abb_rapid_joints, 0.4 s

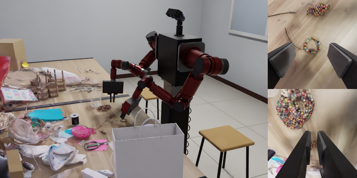R joints 149 -115 53 52 21 -103 -31, 453 -138 82, 10 10 -99, -98 19 -8, 11. L joints -98 -115 138 -95 10 90 4, 421 74 54, 29 -37 -88, -78 -63 0, 60. Camera 938 1681 857, -32 -88 -34, -94 34 0
T_ROB_R: MoveAbsJ [149.2,-115.0,53.0,51.6,21.2,-102.5,-31.4], vmax, fine, tool0;
T_ROB_R: g_MoveTo 11.2;
T_ROB_L: MoveAbsJ [-97.5,-115.1,138.2,-94.6,9.8,90.2,4.3], vmax, fine, tool0;
T_ROB_L: g_MoveTo 60.5;

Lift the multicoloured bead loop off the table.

T_ROB_R: MoveAbsJ [142.9,-120.9,53.4,47.6,15.2,-97.2,-10.9], vmax, fine, tool0;
T_ROB_R: g_MoveTo 10.3;
T_ROB_L: MoveAbsJ [-98.3,-114.0,139.1,-94.6,8.6,90.0,2.9], vmax, fine, tool0;
T_ROB_L: g_MoveTo 60.1;
